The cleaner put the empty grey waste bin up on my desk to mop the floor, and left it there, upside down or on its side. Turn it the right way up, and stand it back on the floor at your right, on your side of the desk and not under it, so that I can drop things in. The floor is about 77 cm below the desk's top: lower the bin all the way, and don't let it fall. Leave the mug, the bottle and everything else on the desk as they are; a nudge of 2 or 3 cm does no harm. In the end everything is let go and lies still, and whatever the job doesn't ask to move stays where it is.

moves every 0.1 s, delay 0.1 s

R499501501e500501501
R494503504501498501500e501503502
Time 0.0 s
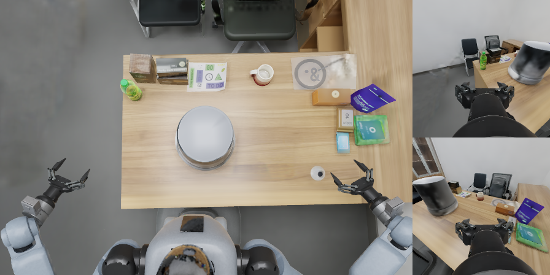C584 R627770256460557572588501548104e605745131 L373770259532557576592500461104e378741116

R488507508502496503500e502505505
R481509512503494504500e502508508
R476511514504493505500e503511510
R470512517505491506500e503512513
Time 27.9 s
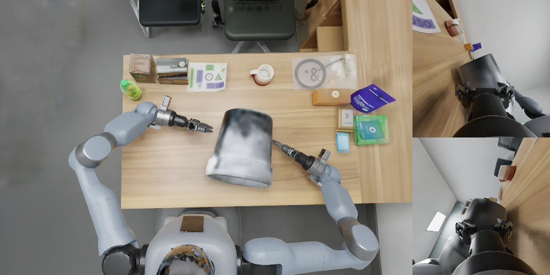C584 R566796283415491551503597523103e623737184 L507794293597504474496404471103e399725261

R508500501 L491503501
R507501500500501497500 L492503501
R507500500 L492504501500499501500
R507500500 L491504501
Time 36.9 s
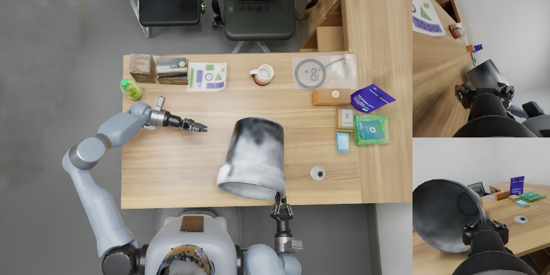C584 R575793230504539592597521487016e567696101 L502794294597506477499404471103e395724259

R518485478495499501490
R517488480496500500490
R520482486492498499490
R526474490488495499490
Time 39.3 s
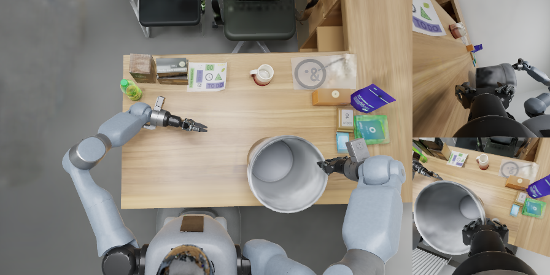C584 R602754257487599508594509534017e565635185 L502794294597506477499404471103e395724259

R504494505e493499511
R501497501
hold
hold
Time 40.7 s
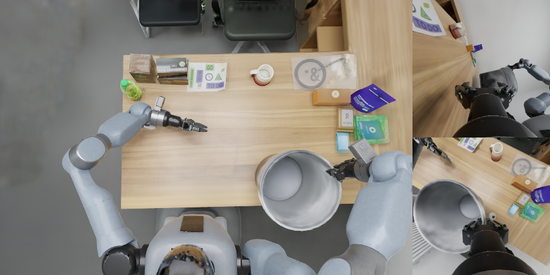C584 R607749248489599497582511556016e564635187 L502794294597506477499404471103e395724259

R507504471495482500490e509502486
R506504471495482500490e508502485
R506504471495482500490
R506505471495482500490
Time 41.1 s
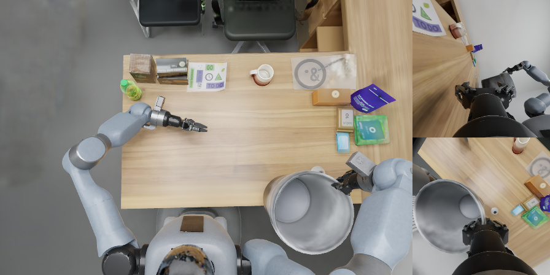C584 R611750236493599487564515575016e567635182 L502794294597506477499404471103e395724259

R506506470495482500490
R505508469495482500490
R505509469495482500490
R504512468496481501490
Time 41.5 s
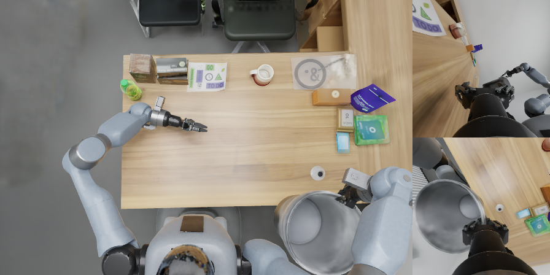C584 R614752224499598479541520589016e567636177 L502794294597506477499404471103e395724259

R503514467497481501490
R500520468498484501490e498501483
R497524471499486501490e500502483
R496522473499489501490
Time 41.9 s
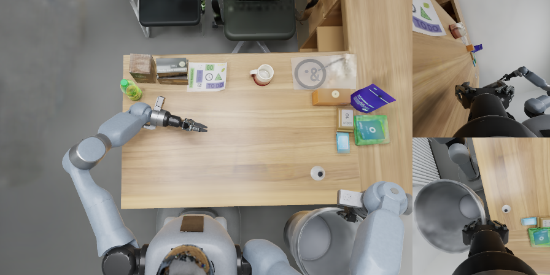C584 R616758212505597476517523596016e568637169 L502794294597506477499404471103e395724259

R493526480501493502490
R490532484503495502490
R488534484503496503490
R491523489501498502490
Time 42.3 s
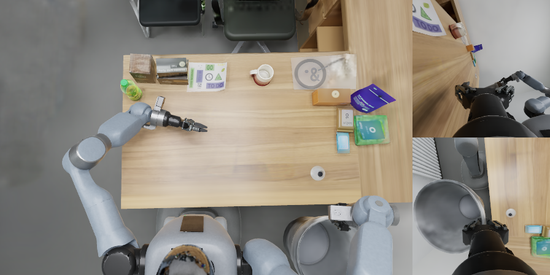C584 R615769204505598479507521598016e570639163 L502794294597506477499404471103e395724259

R493523491501498501490
R495530490502496500490
R490535486501496502490
R491524491500497502490
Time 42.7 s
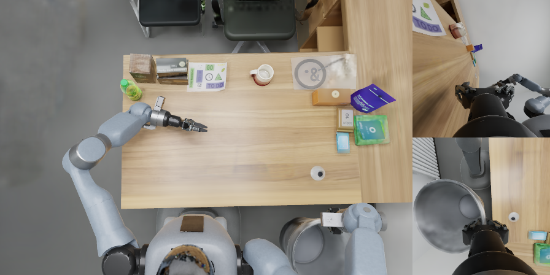C584 R613780200505598482503518598016e575642160 L502794294597506477499404471103e395724259

R493524492500497501490
R496530491501496500490
R492535487501496502490e524515498
R493524491500497501490e517511497
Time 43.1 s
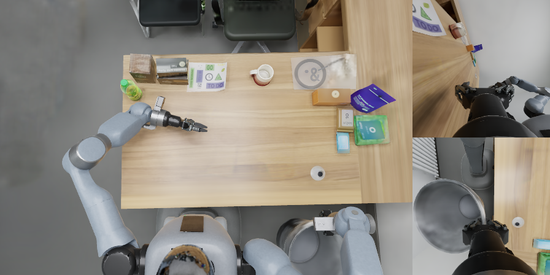C584 R611792196505598483498517598016e582645160 L502794294597506477499404471103e395724259

R493524493500497501490
R495530492501495500490
R493535488500495501490
R493523490499497501490
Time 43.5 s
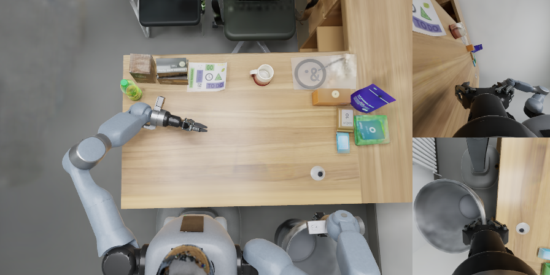C584 R610803193506599484492516598016e590651161 L502794294597506477499404471103e395724259

R494524491499497501490
R496531491500495500490
R493535488500495501490
R495523491500497501490
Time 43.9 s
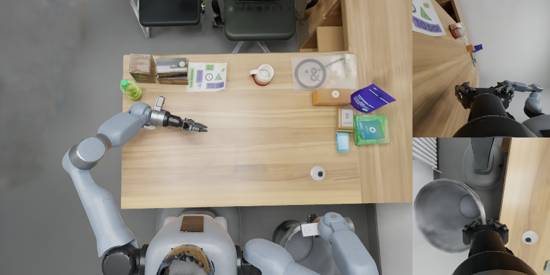C584 R609815189507599485486516598016e599657165 L502794294597506477499404471103e395724259

R496523491499497501490
R498530491500495499490
R495535489500495500490
R494523491499497501490
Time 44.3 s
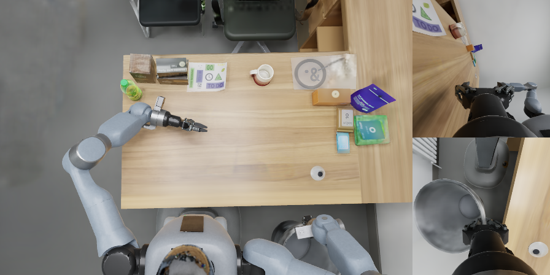C584 R608826186508599485480516597016e607666169 L502794294597506477499404471103e395724259

R496523492499497501490
R498530492500495500490
R495535489500495500490
R496523491
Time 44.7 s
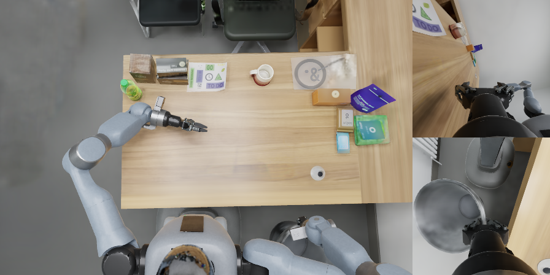C584 R606837183509599486475516595016e614676173 L502794294597506477499404471103e395724259

R496524493499497500490
R496531493500496500490
R494536491500496501490
R496523492
